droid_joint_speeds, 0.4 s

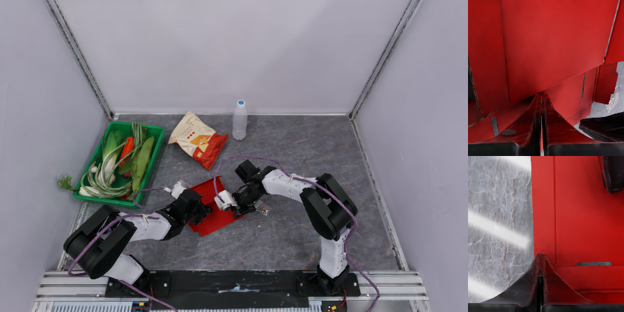R joints 39 110 68 -37 -42 -73, 228 -5 26, -32 61 -73, 89 45 -2, 0. L joints -36 86 23 19 -9 -72, 258 92 16, 65 -32 -69, 37 -66 65, 0. Camera -160 16 981, 56 -2 -83, 0 -100 2

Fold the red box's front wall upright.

[-0.01, 0.01, 0.00, 0.00, 0.00, -0.01, 1.00, -0.01, 0.00, 0.00, 0.00, -0.01, -0.01, 1.00]
